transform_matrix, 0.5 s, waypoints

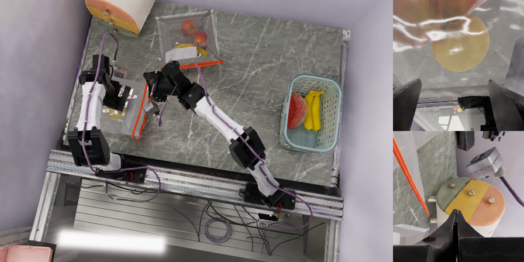R 351 243 192, 6 87 -48, 0 48 88, 0. L 237 373 105, 3 -1 -100, -16 -99 0, 83. Camera -52 -11 1371, 19 3 -98, 17 -99 0
right matrix: -0.998 -0.001 0.065 0.351 0.056 0.481 0.875 0.243 -0.032 0.877 -0.480 0.192; gripper: 0.000
left matrix: 0.987 -0.155 0.033 0.237 -0.155 -0.988 -0.005 0.373 0.034 0.000 -0.999 0.105; gripper: 0.083

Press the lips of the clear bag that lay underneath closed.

right matrix: -0.996 0.040 0.075 0.350 0.085 0.506 0.858 0.243 -0.003 0.862 -0.508 0.123
left matrix: 0.989 -0.138 0.055 0.241 -0.137 -0.990 -0.018 0.374 0.057 0.010 -0.998 0.089; gripper: 0.084
